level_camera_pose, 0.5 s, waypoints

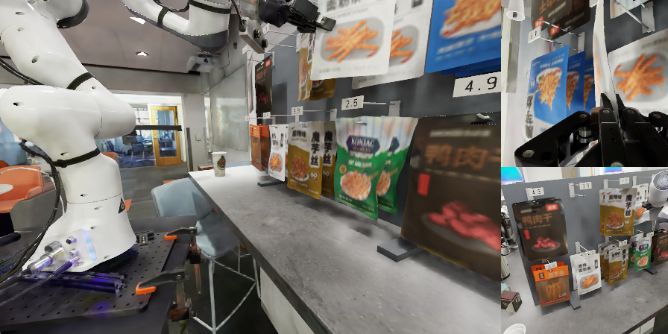R 185 -224 514, 82 47 -33, 37 0 93, 7. Camera 291, -1 19 98, 100 3 0
R546444378582547467537500593007

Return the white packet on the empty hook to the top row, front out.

R548443378582547467538500593007
